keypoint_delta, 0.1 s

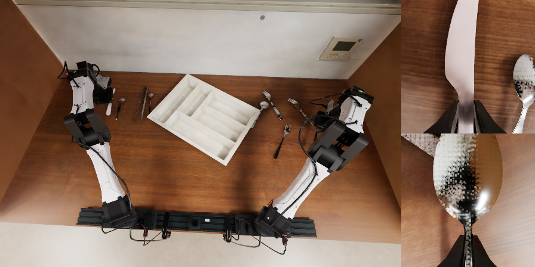R 533 773 411, 0 100 4, 89 2 -46, 6. L -462 789 586, 0 97 26, 100 -1 4, 13. Camera 819, 0 89 45, 100 0 0

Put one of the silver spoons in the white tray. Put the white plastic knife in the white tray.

R495446506516499512507498520 L508449496481496517506495518
